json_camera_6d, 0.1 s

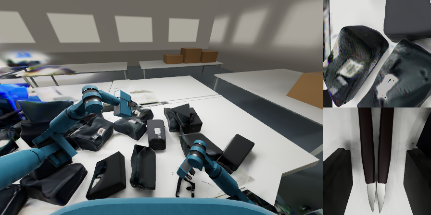R 134 398 652, -13 76 63, -67 41 -62, 30. L -177 12 688, 38 26 89, 14 93 -33, 70. Base. Camera 713, 0 -83 -56
{"right": {"position": [0.134, 0.398, 0.652], "rotation": [0.736, 0.501, -0.456, -0.665, 0.409, -0.624], "gripper": 0.030}, "left": {"position": [-0.177, 0.012, 0.688], "rotation": [0.914, -0.248, -0.322, 0.135, 0.933, -0.334], "gripper": 0.070}, "base": [0.000, 0.000, 0.000]}

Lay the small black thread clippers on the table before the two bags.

{"right": {"position": [0.135, 0.398, 0.653], "rotation": [0.736, 0.500, -0.457, -0.666, 0.412, -0.622], "gripper": 0.029}, "left": {"position": [-0.177, 0.012, 0.688], "rotation": [0.913, -0.249, -0.323, 0.136, 0.932, -0.335], "gripper": 0.072}, "base": [0.000, 0.000, 0.000]}
